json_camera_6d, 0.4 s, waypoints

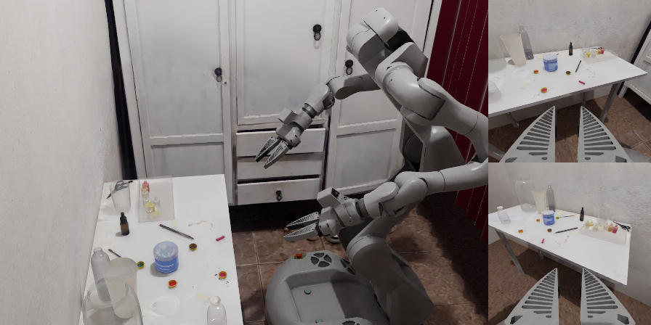R 69 -4 2062, -68 73 -8, -58 -46 67, 40. L 144 218 1738, -81 34 48, 24 -55 80, 41. Base. Camera 1299, 0 -83 -56
{"right": {"position": [0.069, -0.004, 2.062], "rotation": [-0.449, -0.502, -0.739, -0.582, -0.463, 0.669], "gripper": 0.040}, "left": {"position": [0.144, 0.218, 1.738], "rotation": [-0.537, -0.762, -0.361, 0.240, -0.548, 0.802], "gripper": 0.041}, "base": [0.000, 0.000, 0.000]}

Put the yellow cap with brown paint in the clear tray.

{"right": {"position": [0.069, -0.004, 2.062], "rotation": [-0.450, -0.502, -0.739, -0.582, -0.463, 0.669], "gripper": 0.042}, "left": {"position": [0.144, 0.218, 1.738], "rotation": [-0.538, -0.762, -0.360, 0.240, -0.548, 0.802], "gripper": 0.042}, "base": [0.016, 0.011, 0.016]}
